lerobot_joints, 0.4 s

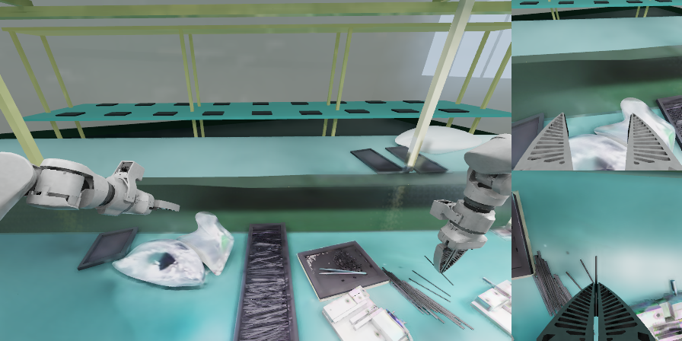R joints 47 -65 -117 -60 70 -71 32, 472 -563 68, 0 0 -100, 5 -100 0, 2. L joints 38 56 -10 -117 -100 74 41, 605 339 224, 71 -10 -69, -14 -99 0, 109. Base. Camera 37 24 643, 89 -1 -45, -2 -100 -1
{"right_j1.pos": 47.2, "right_j2.pos": -64.7, "right_j3.pos": -116.9, "right_j4.pos": -60.0, "right_j5.pos": 69.8, "right_j6.pos": -71.0, "right_j7.pos": 32.0, "right_grip.pos": 2, "left_j1.pos": 37.9, "left_j2.pos": 56.2, "left_j3.pos": -10.0, "left_j4.pos": -116.6, "left_j5.pos": -99.7, "left_j6.pos": 74.4, "left_j7.pos": 40.9, "left_grip.pos": 90, "forward.pos": 0.0, "left.pos": 0.0, "turn_left.pos": 0.0}

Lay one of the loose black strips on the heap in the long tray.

{"right_j1.pos": 47.1, "right_j2.pos": -68.1, "right_j3.pos": -108.6, "right_j4.pos": -73.6, "right_j5.pos": 91.1, "right_j6.pos": -78.6, "right_j7.pos": 5.2, "right_grip.pos": 0, "left_j1.pos": 37.9, "left_j2.pos": 56.2, "left_j3.pos": -10.0, "left_j4.pos": -116.6, "left_j5.pos": -99.7, "left_j6.pos": 74.4, "left_j7.pos": 40.9, "left_grip.pos": 90, "forward.pos": 0.0, "left.pos": 0.0, "turn_left.pos": 0.0}
